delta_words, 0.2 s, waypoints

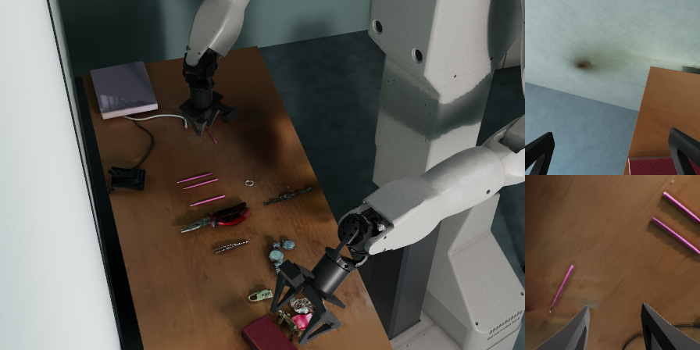R -156 1441 1633, 0 100 1, -58 0 -82, 41. L 51 1262 887, -61 63 -48, -54 12 83, 89. Base. Camera 1544, 0 70 71, 100 0 0

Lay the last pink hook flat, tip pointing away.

R up 1 away 13 tipnear 1 cw 8 open 1 L right 0 tipaway 0 B500500499
